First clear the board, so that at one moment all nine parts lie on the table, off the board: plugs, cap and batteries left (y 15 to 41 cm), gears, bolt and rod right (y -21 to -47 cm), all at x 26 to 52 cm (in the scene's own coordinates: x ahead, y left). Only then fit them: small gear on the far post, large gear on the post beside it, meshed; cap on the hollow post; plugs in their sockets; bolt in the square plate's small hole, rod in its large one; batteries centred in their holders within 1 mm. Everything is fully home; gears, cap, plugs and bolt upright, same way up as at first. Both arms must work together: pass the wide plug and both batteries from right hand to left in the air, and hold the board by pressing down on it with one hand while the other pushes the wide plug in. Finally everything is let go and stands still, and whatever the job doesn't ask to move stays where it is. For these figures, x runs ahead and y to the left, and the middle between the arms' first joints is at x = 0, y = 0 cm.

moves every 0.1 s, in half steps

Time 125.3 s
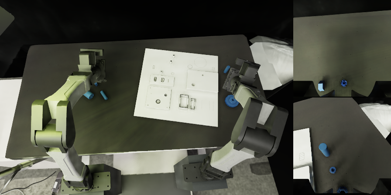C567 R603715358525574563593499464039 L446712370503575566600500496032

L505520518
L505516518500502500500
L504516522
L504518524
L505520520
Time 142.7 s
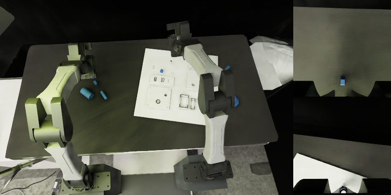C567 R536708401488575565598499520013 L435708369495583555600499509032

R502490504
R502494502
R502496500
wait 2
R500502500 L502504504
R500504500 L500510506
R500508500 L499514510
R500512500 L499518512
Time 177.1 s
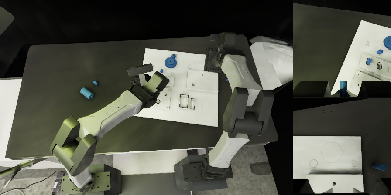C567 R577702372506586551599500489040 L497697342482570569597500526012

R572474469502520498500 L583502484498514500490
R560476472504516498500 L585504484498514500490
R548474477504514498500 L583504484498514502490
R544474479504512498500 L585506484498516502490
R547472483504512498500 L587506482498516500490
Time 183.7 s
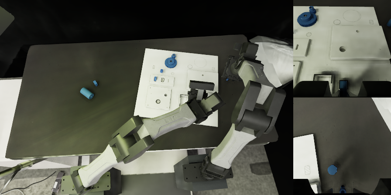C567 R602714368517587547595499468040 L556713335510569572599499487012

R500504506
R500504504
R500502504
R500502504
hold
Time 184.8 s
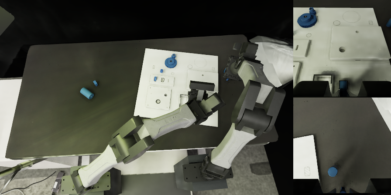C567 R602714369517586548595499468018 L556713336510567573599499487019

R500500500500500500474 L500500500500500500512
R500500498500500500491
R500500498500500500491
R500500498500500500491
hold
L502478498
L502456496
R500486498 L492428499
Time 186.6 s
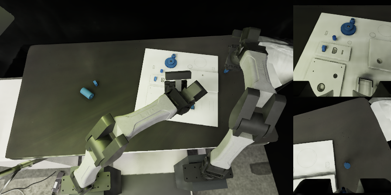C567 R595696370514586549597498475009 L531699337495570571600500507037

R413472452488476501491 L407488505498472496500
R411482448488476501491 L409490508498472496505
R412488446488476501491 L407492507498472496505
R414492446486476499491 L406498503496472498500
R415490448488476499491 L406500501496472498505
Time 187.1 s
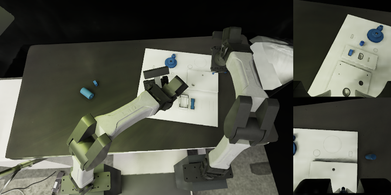C567 R575692365505589546600498495009 L511697339483571568597498526048

R415490450488478499491 L406500501496474498505
R420490446488478499491 L406500501496474498500
R421492448488478499491 L406502501496474498500
R423494448488478499491 L408502501496474498500
R423494448490480497491 L410504500496474498500
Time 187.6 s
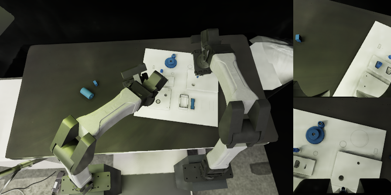C567 R557692360497591542599498513009 L491697340472573563591498542053

R424496446490480497491 L412506500496474498500
R426496447490480497491 L412506500496476498500
R427496451490480499491 L412508498496476498500
R429496453488482499491 L412508500496476496500
R429498453488482499491 L416508502496476496500
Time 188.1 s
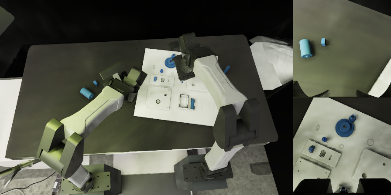C567 R540693354491593536595498531009 L471698341461573556582500557053

R425498457488482499491 L417508504496476494500
R434504465490484499491 L419508504496478494500
R444512472490486499491 L420508502496478494500
R454522473488486497491 L422508502496478494500
R467530478490492499491 L421508504496480494500
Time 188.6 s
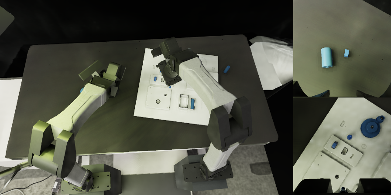C567 R526695349487594531590498544009 L453699342452575546570500572053

R479532484492498499491 L423510505496482494500
R489532489 L430510503496484494500
R495530492 L456508501498490496500
R497540490 L470512506498494496500
R497542490 L475518508498496496500
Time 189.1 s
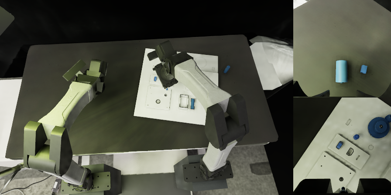C567 R524699348486594530589498545009 L439700343448576540561500579053

R499542490 L477522510
R499538492 L477526508498498496500
R498532494 L483532507
R498530494 L493534508
R498528494 L499534508494502496500
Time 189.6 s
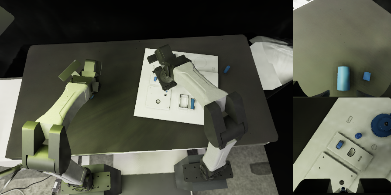C567 R524704348486594530589498545009 L435702344448575540559498581053

R501530492 L499538508494502498500
R501530492 L498540506494502498500
R501530490 L496540506494502498500
R501524490 L498534504494502498500
R501518490 L500528504494502498500
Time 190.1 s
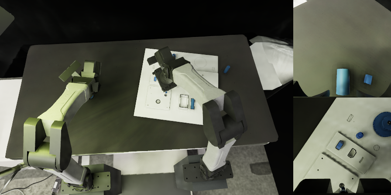C567 R524706348486594530589498545009 L434705345448575540559498581053

R501514490 L504524500494502498500
R501514488 L504524498494502496500
R503512488 L504524498492502497500
R501508492 L504524496492502497500
R500504496 L502520496492502497500
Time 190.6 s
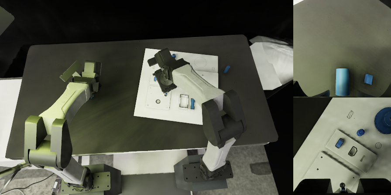C567 R524708347487595529590499544009 L434707345448576539560499580053

L502510498
hold
hold
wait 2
R500506498 L496506504
R500514498496498500491 L489512507
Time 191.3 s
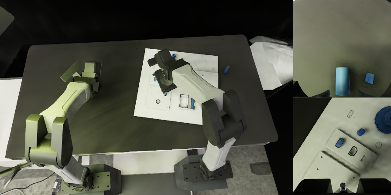C567 R524708347487595529590499544009 L434708345449577538560500580053

R500514500 L487516511
R498512502 L485516515
R498506504 L489516517
R498502504 L491514517
R498502504 L493510514
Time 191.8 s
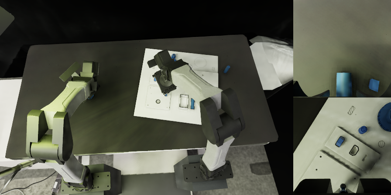C567 R524711346488596527590499544009 L431711347449578537560501580053

R498502506 L493512512
R497504508 L493512510
R497502508 L493512508
R495502512 L494512506502498500500
R493504514504500502491 L494512506
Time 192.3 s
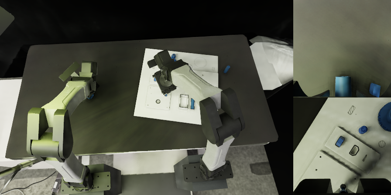C567 R524711346488596527590499544009 L430713348449578538560500580053

R493504514 L496510504
R495504514 L498506504
R497502510 L500504504
R498500506
R498498506
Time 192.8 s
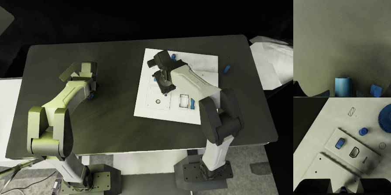C567 R523712347487595527590499544009 L430714349449578537560500580053

R498498506
R498498506
R498498506
R498498506
R498498506
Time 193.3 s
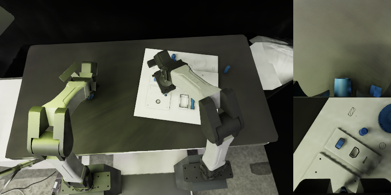C567 R523712347487595527590499544009 L430714349449577538560500580053

R498498506
R498498506
R498498506
R498498506
R498498506
R498498506
R498498506
R498498506
R498498506
R498498506
R498498506
R498498504
R498498504
R498498504
R498498504
R500498502514500505491
R500500498523500512491
R504500494535500517491
R505500492539500519491
R504502494527500512491
R502502494516500507491
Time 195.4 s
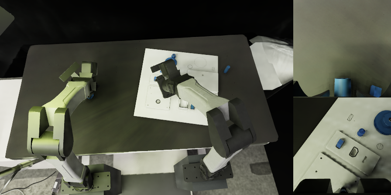C567 R524713346479588543590499544009 L430714349449577538559500580052

R504500494506500502491
R504502494
R504502494
R504502494
R504502494
R503502492
R503502492
R503502492
R504502494
R504502494
R504502494504500500518 L500500498500500500460
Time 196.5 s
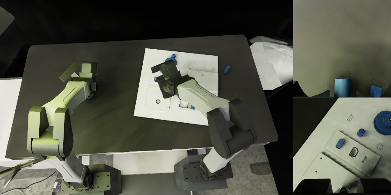C567 R524713346479587544590499544009 L429714349449577538559500580052

R504502494504500500518 L500500498500500500460
R505502492504500500517 L500500500500500500461
R511506481 L500498500502500500471
R516508473492500495500 L500498500502500500471
R514502477492500495500 L500498500502500500471
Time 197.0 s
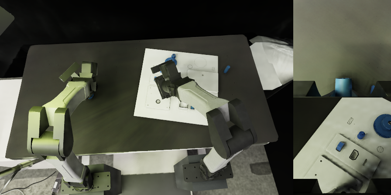C567 R523714348477585547590500544027 L429715349449577538559500580030

R509474489494500496500 L500478500
R505454492492500495500 L500456500
R510420501494500498500 L510416499500500500490
R515390509 L520376497
R541406513498510500500 L548376503506510498490
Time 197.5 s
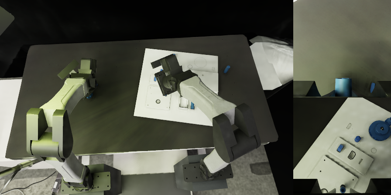C567 R524702348478586547590500544027 L430707348448578535559503581030

R569438515496518498500 L574398501508520499490
R585476512492524495500 L589436488502526498490
R589498510488524495507 L593466483496528500490
R585498516492522495507 L591470488498526498490
R583492524496522498505 L593466495502524496490
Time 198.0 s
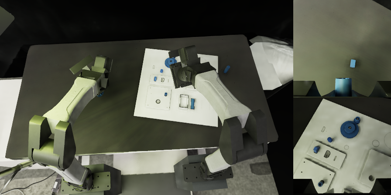C567 R540697352486587548596500528035 L447700346455579542572504569030

R555490522498514498500 L566464503506516496490
R552490524500514498500 L568462505506516494490
R558492526498516500500 L574464503506518494490
R572496531498520500500 L588464502506522494490
R558498526496516498500 L574470503506518494490
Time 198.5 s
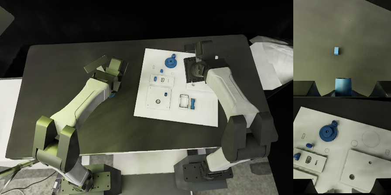C567 R553694357492585551599500515035 L461698345461578548580503559030

R558506526496514498505 L574474503504518496490
R560512524494516498505 L576478501502518496490
R574512527494518500500 L590478502502522496490
R588512532494524500500 L602480499502526496490
R588512534494524500500 L605482495500526496490
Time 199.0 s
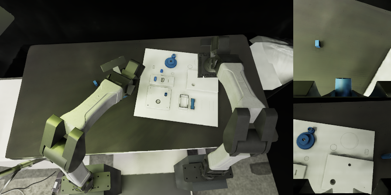C567 R567694362500585552600499502040 L476697344469578554588502547030

R582512534494522500500 L601484495500524496490
R552514524494514500500 L568484499500516496490
R555514522494514500500 L570486497500518496490
R563516522494516500500 L576486497498520496490
R576518529494520500500 L592486497498524496490
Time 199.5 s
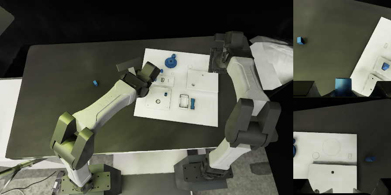C567 R580694367506585552600499490040 L490696343475579557593503537030

R578518528496522500500 L609488494498528494490
R569520523494520500500 L607488490498530494490
R555518520494516502500 L603490489498530496490
R547518521494516502500 L601490491498530496490
R545520517494516502500 L603490491498530498490
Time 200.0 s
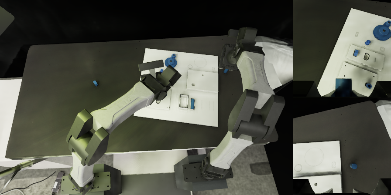C567 R592695371511585552598500480040 L510697341487579560598501521030

R543524515494516502500 L603490489498530498490
R537528513494514502500 L603490487498530498490
R533530512494512502500 L601492485496530498490
R529532514494510500500 L601492485496530498490
R525530518496508500500 L599494485496530498490
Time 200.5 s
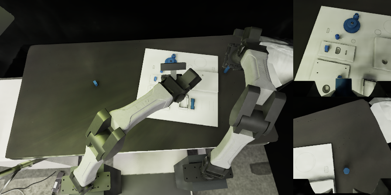C567 R597697373513586550597500475040 L529698340498579561600500504030

R523530518496508500500 L593494483496530500490
R521526518498508500500 L581494482496528500490
R521522518498508500500 L559492484496522500490
R519522519500506498500 L541504487496518502490
R517522521500506498500 L531512490496514502490
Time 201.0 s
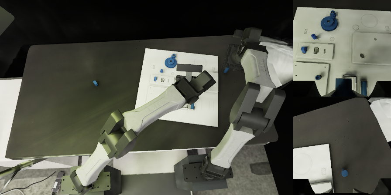C567 R598700374513586549597500474040 L541699339505580560600500492030

R517524519 L529518492498512500490
R515524517 L529514490498510500490
R515524517 L527510492500510498490
R515520517 L525508494500508496490
R515520517 L522508498500508494490
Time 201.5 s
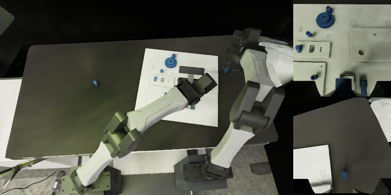C567 R599701375513586549597500474040 L543702338505581559599502489030

R515520515 L518514497500506496490
R515520515 L516520495498506496490
R513520515 L516514497500506496490
R513520515 L516508497500506496490
R513520513 L516502497500506496490
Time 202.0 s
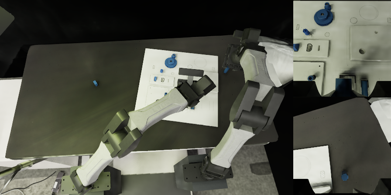C567 R599702375513586549597500474040 L543705338505581559599501489030

R513518511 L516498497500506496490
R513518511 L516498497500506496490
R513516511 L514498497
R511514509 L512498497
R508508507 L510498497
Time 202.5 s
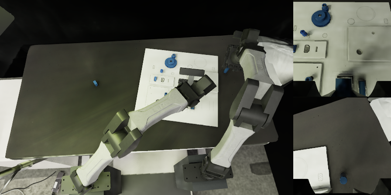C567 R600705376514587548596499472040 L544705338508580559599500487030

R504500504 L506500496
R502496504 L504500498
R502496504
hold
hold
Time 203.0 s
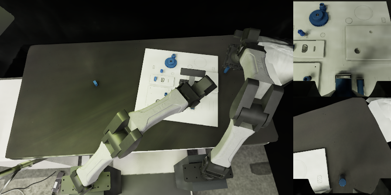C567 R601704377515586548596499471040 L545705337509580559599499486030

hold
R498502496
R498502498
R498502498
R498502496
R498502498
hold
R498502498
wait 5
R500508500 L500504500
R502512504 L500510500498498502490
R502518506 L500514502
R503518510 L500516500
R503514512 L496514498
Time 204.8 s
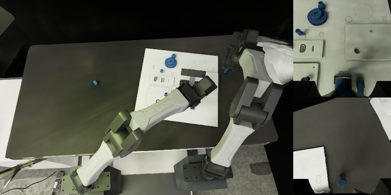C567 R600707377515587546596499471040 L546707338508581558599500486030

R505510516 L496508500
R505508518506500498500 L498508504502498502490
R507508521506500498500 L498510506
R507508521506500498500 L498512506
R505508518 L498510506
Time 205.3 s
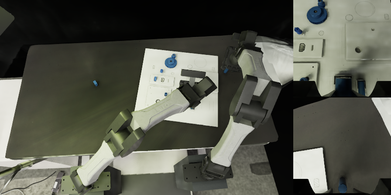C567 R601710378515588546596499471040 L546709338507581558599501486030

R505506518 L498508506
R505504518506500498500 L498508506
R505502518506500498500 L496510506
R505502518 L494514504502498504490
R505500516 L494514504504498502490
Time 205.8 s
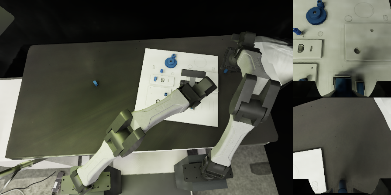C567 R601713379515588546596499471040 L546709338508581558599500486030

R505496516 L494514504508498501490
R505492514506500498500 L494514502510498499490
R505490514506500498500 L496508504512498495490
R500500500500500500500 L500500500500500500490
hold
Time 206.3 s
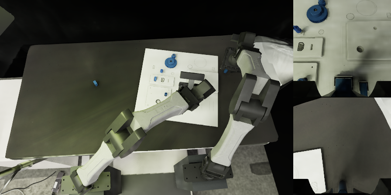C567 R601713379515588546596499471040 L545712338507580560599501487030

hold
hold
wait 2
R502498504 L498498500502500498490
R502496506502500500500 L498498502504500496490
R503494510504500498500 L498496502506500496490
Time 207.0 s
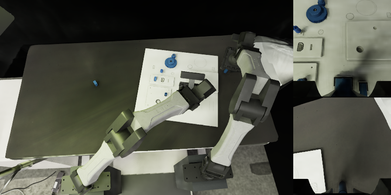C567 R601713379515588546596499471040 L546712338507580560599502487030

R503492512 L498494504508500495490
R503492512 L498494504508500495490
R503492510 L498494504506500496490
R502494506 L498494504
R502496504 L498494502
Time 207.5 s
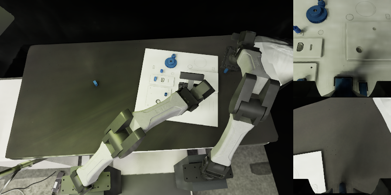C567 R602712380515587547596499471040 L545712338508579561599500487030

R502496504 L498494504
R502496504 L498494504
R502496504 L498494502
R502496504 L498494502
R502496504 L498494502
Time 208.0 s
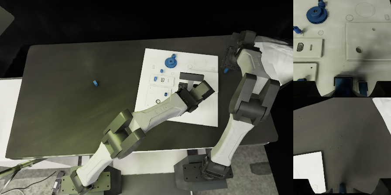C567 R602712380515587547596499471040 L545712338509578562599499486030

L498494502
L498496502
L498496502
L498496502
L498496502
L500496500
L500496500
L500496500
L498496502
L498496502
L500496502
L500496500
L500496500
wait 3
R500500500502500500460 L500496502500498500518
R500500500502500500460 L500496500500498500518
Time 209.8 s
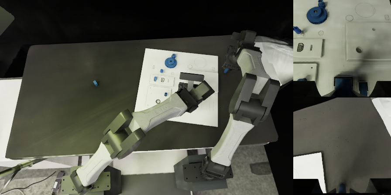C567 R602712381515587548596499471020 L545712338508578563599500487038

R498502498502500500474 L500496500500500500518
R498502496500500500487 L504498498
R496504494498500502487 L504498496
R497504492498500502487 L504498494
R497504492 L506500494
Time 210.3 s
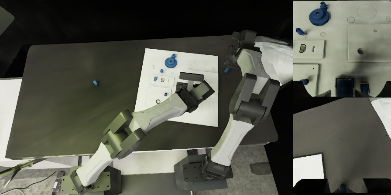C567 R602712381516586549596499471013 L545711339507577563599501487046

R497504492 L506500494
R498480494 L504480496
R499458492496500502490 L500464496
R489416489 L486430499498500500500
R483376491 L474404502498496500500
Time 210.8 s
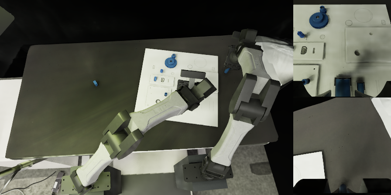C567 R602709380515588546596499471013 L546705339509577563599500486046

R459380483500490498490 L446420504498490502500
R436398469500482498490 L419450508498484502500
R415424454496476498490 L397488509496480506500
R403452451492472499490 L391522508493478510495
R405474447490470499490 L399536511493478510495
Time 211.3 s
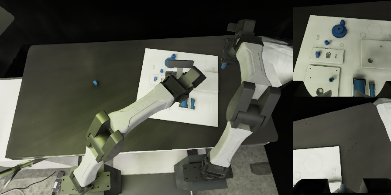C567 R590695376511588547598498481013 L531692341504577563600499495041

R409482447490472499490 L407532511496478506500
R439480462494478500490 L439520510500484502505
R438472466498478498490 L441510514504484498500
R434468467500478498490 L437506518506484498500
R419470458498474498490 L421510518504480500500
